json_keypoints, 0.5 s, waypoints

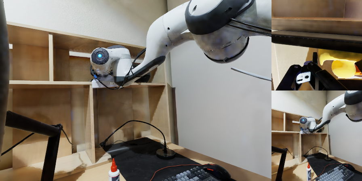R 951 61 535, 92 -39 -4, 39 92 0, 69. Camera 142 367 379, 83 -56 6, -56 -83 -5
{"arm": {"points": [840.3, 107.9, 540.1, 933.6, 20.4, 535.2, 968.1, 102.6, 535.2]}}

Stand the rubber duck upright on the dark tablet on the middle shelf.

{"arm": {"points": [839.8, 108.0, 542.3, 929.7, 12.3, 536.6, 971.1, 111.6, 536.7]}}
